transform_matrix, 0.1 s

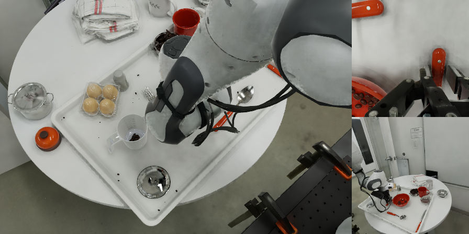R 520 76 24, 0 1 -100, -1 100 1, 24. Camera 223 331 828, 35 -29 -89, -64 -77 0
matrix: -1.000 -0.014 0.002 0.520 -0.014 1.000 0.005 0.076 -0.002 0.005 -1.000 0.024; gripper: 0.024

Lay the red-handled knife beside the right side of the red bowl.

matrix: -0.999 -0.046 -0.002 0.519 -0.046 0.999 0.001 0.067 0.002 0.001 -1.000 0.077
